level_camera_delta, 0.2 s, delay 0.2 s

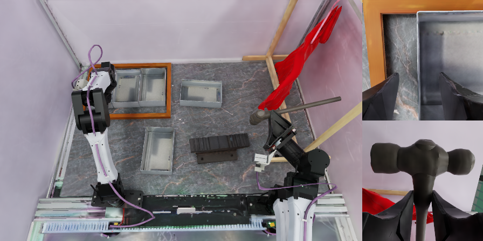R 282 676 381, -63 -11 77, -14 -96 -25, 26. L -403 965 614, -63 77 -2, -1 1 100, 54. Camera 998, -1 88 48, 100 2 0

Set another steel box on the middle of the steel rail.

R501493499504501499474 L555425472508547500501
